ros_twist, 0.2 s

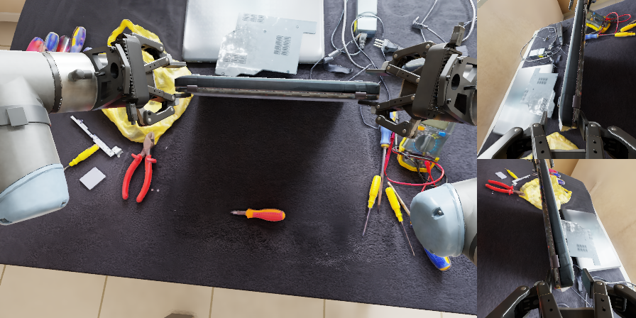R 558 -130 194, 41 61 -68, 90 -14 42, 49. L 548 188 197, 46 -58 -68, -88 -21 -42, 49. Camera 257 38 702, 30 7 -95, 10 -99 -4

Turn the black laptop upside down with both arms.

right_twist: {linear: {x: 0.000, y: 0.000, z: 0.002}, angular: {x: 0.00, y: 0.00, z: 0.00}}
right_gripper: {position: 0.048}
left_twist: {linear: {x: -0.001, y: -0.001, z: 0.002}, angular: {x: 0.00, y: 0.00, z: 0.00}}
left_gripper: {position: 0.048}
